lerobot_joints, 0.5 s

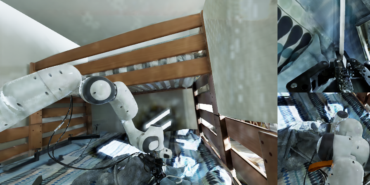R joints 17 61 10 -89 -6 150 11, 593 323 29, -3 11 -99, -30 95 12, 7. Camera 383 -376 503, 20 97 11, 98 -19 -9
{"j1.pos": 17.3, "j2.pos": 60.8, "j3.pos": 10.1, "j4.pos": -89.0, "j5.pos": -6.0, "j6.pos": 150.1, "j7.pos": 10.6, "grip.pos": 8}

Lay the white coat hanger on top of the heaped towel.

{"j1.pos": 14.3, "j2.pos": 55.1, "j3.pos": 10.9, "j4.pos": -90.9, "j5.pos": -5.6, "j6.pos": 146.1, "j7.pos": 8.3, "grip.pos": 0}
